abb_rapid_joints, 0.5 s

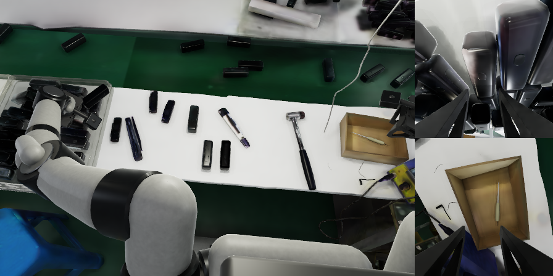R joints -45 72 -50 -90 10 18 -62, 449 -392 155, 8 19 -98, 95 -33 1, 44. L joints -36 54 -33 -48 -57 -21 -49, 429 609 68, 9 40 -91, -97 22 1, 39. Camera 5 99 878, 44 5 -90, 10 -99 0
T_ROB_R: MoveAbsJ [-44.6,72.4,-49.5,-89.8,9.8,17.6,-62.3], vmax, fine, tool0;
T_ROB_R: g_MoveTo 44.5;
T_ROB_L: MoveAbsJ [-35.7,54.0,-32.9,-48.1,-56.8,-21.0,-48.9], vmax, fine, tool0;
T_ROB_L: g_MoveTo 38.7;

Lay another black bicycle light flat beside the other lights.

T_ROB_R: g_MoveTo 45.3;
T_ROB_L: MoveAbsJ [-34.8,49.5,-27.0,-43.8,-60.9,-20.8,-50.3], vmax, fine, tool0;
T_ROB_L: g_MoveTo 39.6;
